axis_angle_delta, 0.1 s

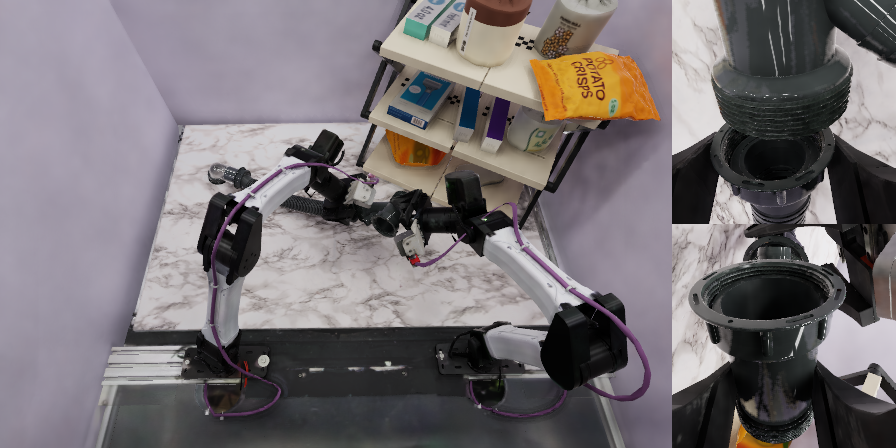R 310 -111 188, 32 80 -52, 39 39 84, 48. L 362 -7 109, -12 -69 -72, -93 33 -16, 67. Camera -156 39 940, 50 0 -87, -1 -100 0

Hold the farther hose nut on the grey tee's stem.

right position: 0.3 0.4 0.0; rotation: -0.36 -0.88 0.31 1.4; gripper: 0.4
left position: -0.5 -0.4 0.4; rotation: -0.72 0.58 -0.37 3.7; gripper: 2.5
